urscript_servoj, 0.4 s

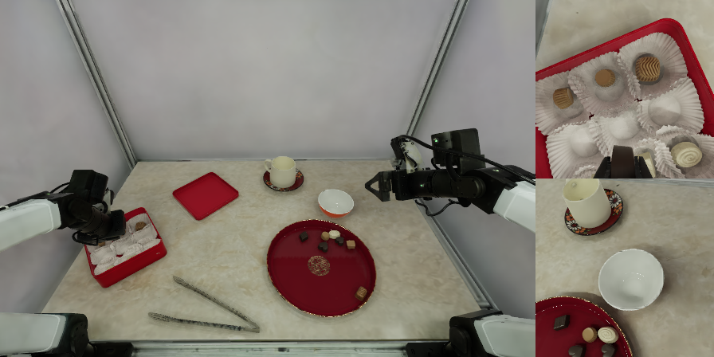R joints 11 63 54 -30 -14 2, 323 -294 237, 69 37 -62, 34 -92 -17, 90. L joints 0 70 41 -34 -7 -14, 282 424 98, 45 12 -88, 27 -96 0, 14. Camera -166 0 666, 77 0 -64, 0 -100 -1
servoj([0.1926, 1.1027, 0.9454, -0.5243, -0.2359, 0.0375]) # right
rq_move(0) # right
servoj([0.0008, 1.2161, 0.7127, -0.5903, -0.1169, -0.2381]) # left
rq_move(215) # left

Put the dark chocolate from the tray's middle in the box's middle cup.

servoj([0.0006, 1.2332, 0.7177, -0.5562, -0.1226, -0.2304]) # left
rq_move(225) # left
